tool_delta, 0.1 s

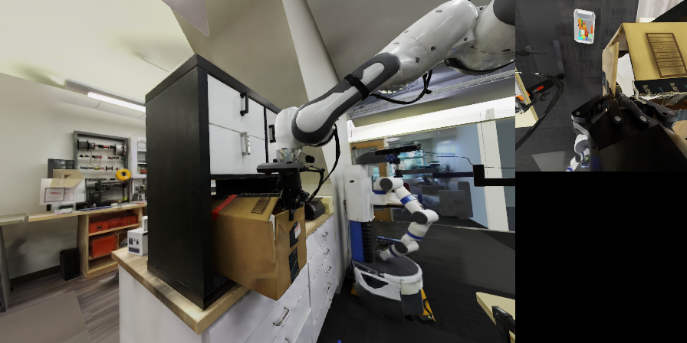R 98 126 540, -4 100 5, -79 -6 61, 8. Camera 370, 0 -5 100, 100 5 0

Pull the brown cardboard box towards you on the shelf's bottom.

R500476486498502500492
